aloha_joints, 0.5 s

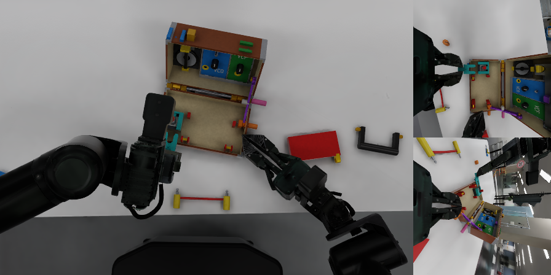R joints 8 -33 21 -97 -18 -1 21, 443 -103 36, 67 67 -31, 71 -70 1, 0. L joints -53 39 -72 -106 127 37 77, 401 78 54, 25 -5 -97, -18 -98 1, 13. Camera 303 -1 843, 17 -1 -98, 2 -100 2
[-0.928, 0.682, -1.256, -1.848, 2.215, 0.639, 1.340, 0.14, 0.137, -0.571, 0.362, -1.702, -0.318, -0.014, 0.374, 0.00]

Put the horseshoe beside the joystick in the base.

[-0.934, 0.682, -1.269, -1.833, 2.206, 0.637, 1.328, 0.00, 0.137, -0.572, 0.370, -1.695, -0.314, 0.010, 0.373, 0.00]
